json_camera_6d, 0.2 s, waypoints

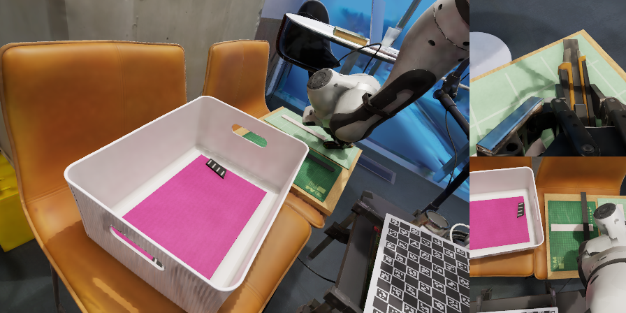R 391 -49 913, 49 46 75, 41 64 -65, 32. Camera 440, 27 -76 -60
{"arm": {"position": [0.391, -0.049, 0.913], "rotation": [0.773, -0.622, -0.124, 0.408, 0.637, -0.654], "gripper": 0.032}}

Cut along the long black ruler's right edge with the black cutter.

{"arm": {"position": [0.391, -0.049, 0.914], "rotation": [0.774, -0.620, -0.125, 0.406, 0.638, -0.654], "gripper": 0.000}}
